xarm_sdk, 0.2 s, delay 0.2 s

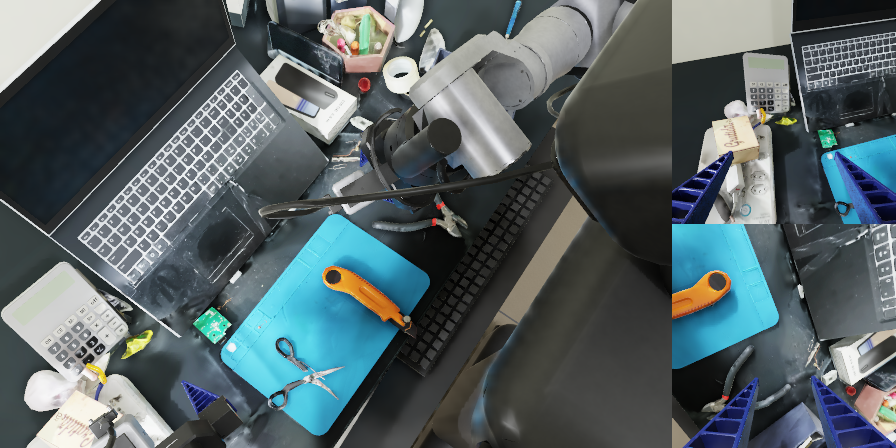R 316 -102 133, 33 9 -94, 90 -34 28, 54. L 338 318 218, 78 -21 -59, -26 -96 0, 103. Camera 149 219 955, 20 -27 -94, -81 -59 0
right.set_servo_cartesian([316.2, -102.4, 133.2, 163.5, -11.1, 72.7])
right.set_gripper_position(440)
left.set_servo_cartesian([338.1, 318.2, 218.4, -179.6, -53.7, -15.5])
left.set_gripper_position(850)

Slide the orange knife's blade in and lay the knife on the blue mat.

right.set_servo_cartesian([290.1, -64.3, 115.3, 167.3, -5.6, 81.8])
right.set_gripper_position(435)
